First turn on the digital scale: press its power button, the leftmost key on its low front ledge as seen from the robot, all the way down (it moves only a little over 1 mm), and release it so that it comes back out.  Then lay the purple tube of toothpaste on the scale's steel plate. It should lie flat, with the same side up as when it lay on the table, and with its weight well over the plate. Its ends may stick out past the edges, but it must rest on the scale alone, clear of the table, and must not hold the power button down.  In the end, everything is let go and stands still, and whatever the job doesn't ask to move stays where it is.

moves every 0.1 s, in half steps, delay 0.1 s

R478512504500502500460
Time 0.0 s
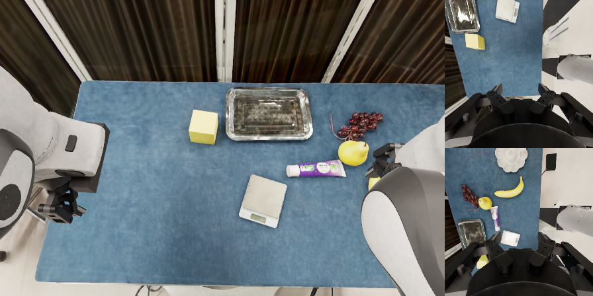C567 R566641282502600501495501400085e558556164 L440638289500600501493501400085e432556169

R457526507500506500460
R421550516500508500460
R404564521500510500460
R394574522500510500460
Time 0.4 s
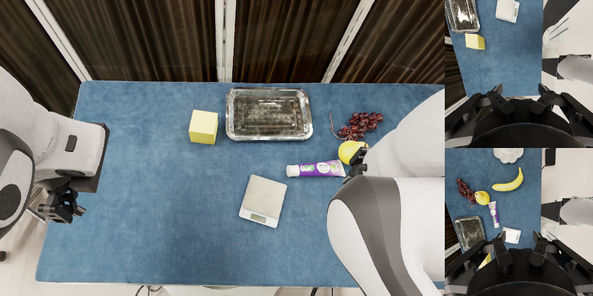C567 R552650284501600500490500401055e557554169 L440638289500600501493501400085e432556169

R398576520500512500460
R402580521500514502460
R404584521500514502463
R410592521500512502472
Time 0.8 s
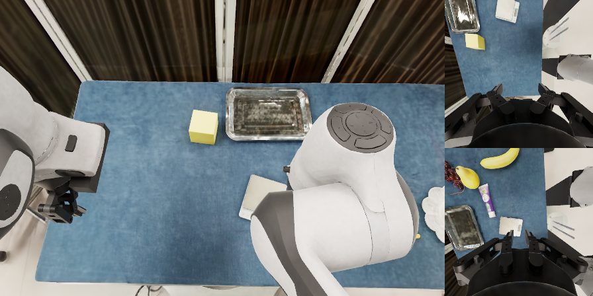C567 R531667287501600500481500402020e555550185 L440638289500600501493501400085e432556169

R414596520502512500480
R426606518502512500489
R437610517500510500500
R461604515500510502500
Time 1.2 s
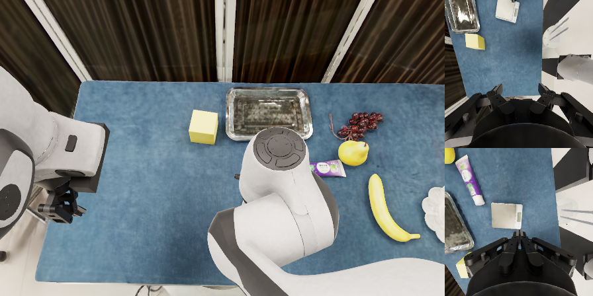C567 R514689290500600500473500404001e551550209 L440638289500600501493501400085e432556169

R475594514500508500500
R489568507
R494550506
R500520506
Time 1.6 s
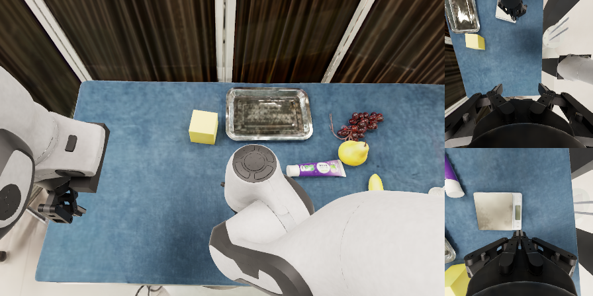C567 R511704291500600499469499405001e550554228 L440638289500600501493501400085e432556169

R500506502
hold
hold
hold
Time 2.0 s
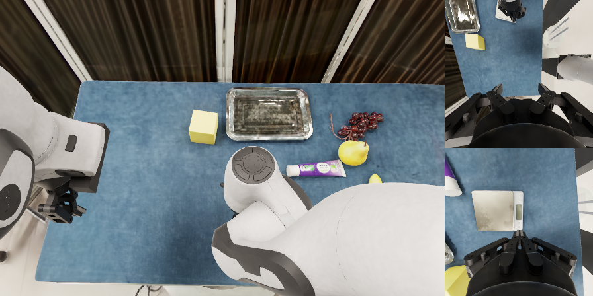C567 R511705291500600500469500405001e550555230 L440638289500600501493501400085e432556169

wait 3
R504506498
R510514497
R510520497500502502499
R504520498
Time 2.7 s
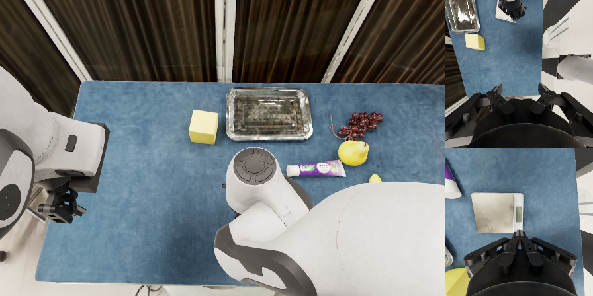C567 R513707291500600499469499405001e550555231 L440638289500600501493501400085e432556169

R500516500
R498514500
R498512502
R498510502
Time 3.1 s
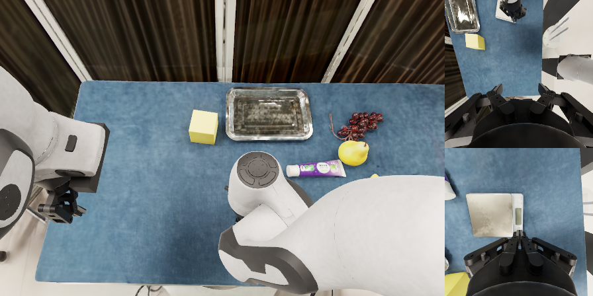C567 R513709290500600499469499405001e550556234 L440638289500600501493501400085e432556169

R498508502
R498508502
R498508502
R498508502
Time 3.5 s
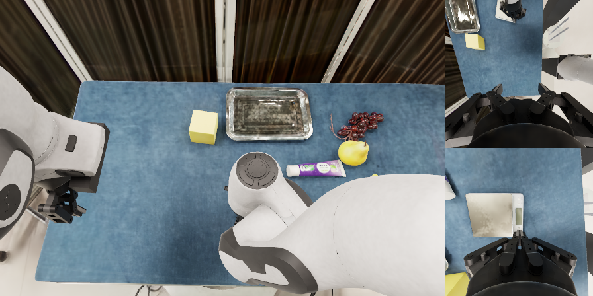C567 R513710290500600500469500405001e550556232 L440638289500600501493501400085e432556169

R498508502
R498508502
R498508502
R498508502
R502484502
R504460504
R529426518500494500540
R550408528500490498540
R583432546500486500540
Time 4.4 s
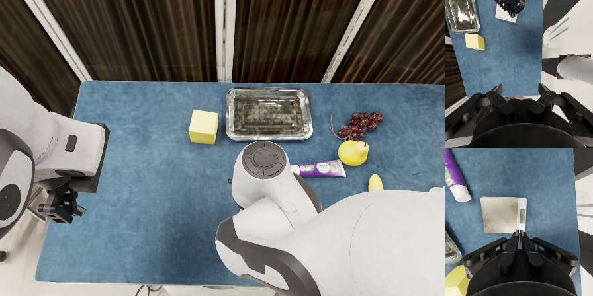C567 R518696295501600500472501404013e552553225 L440638289500600501493501400085e432556169

R596460555498480502540
R605490564498478502540
R603496568498476502536
R599504568500474500528
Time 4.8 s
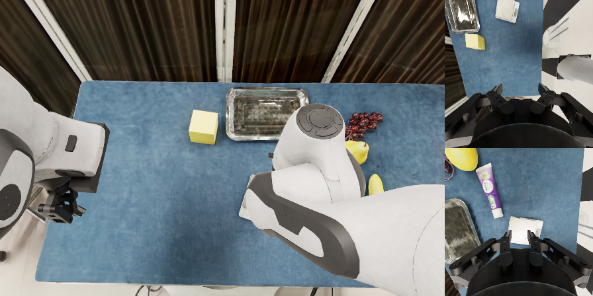C567 R540690307500600500488500401046e557551222 L440638289500600501493501400085e432556169

R599508566500476500520
R590514557500478500512
R574518550498480502500
R546524534498486500500
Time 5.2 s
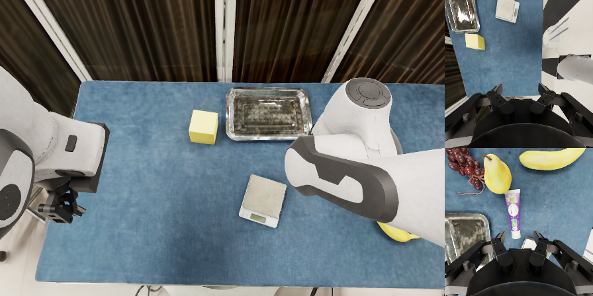C567 R557692318500600500503500400066e562554229 L440638289500600501493501400085e432556169

R528526522500492500500
R508516507
R502506502
hold
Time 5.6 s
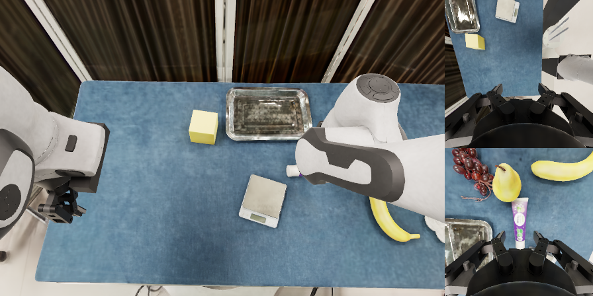C567 R563696322500600500508500400066e565557235 L440638289500600501493501400085e432556169

hold
R500522498
R498542496
R500560498
R500558502500498500500
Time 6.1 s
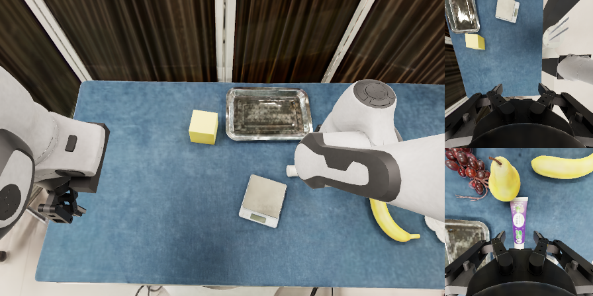C567 R562703321500600499508499400066e565559239 L440638289500600501493501400085e432556169

R500542504
R500530504
R500520504
R500518502
